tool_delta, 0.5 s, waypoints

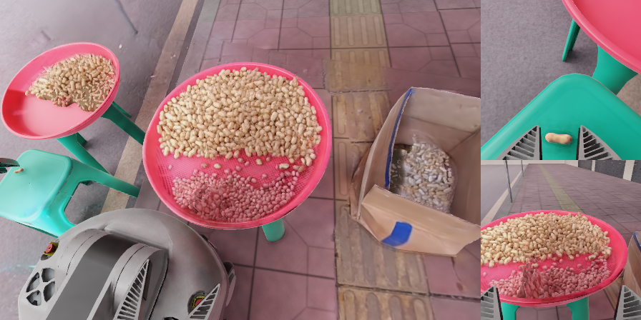R -164 439 15, 27 38 88, 96 -1 -29, 119. L -956 685 397, -25 87 43, 88 1 48, 38. Camera 1054, -13 88 46, 99 14 0

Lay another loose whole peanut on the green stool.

L504534458499500500501
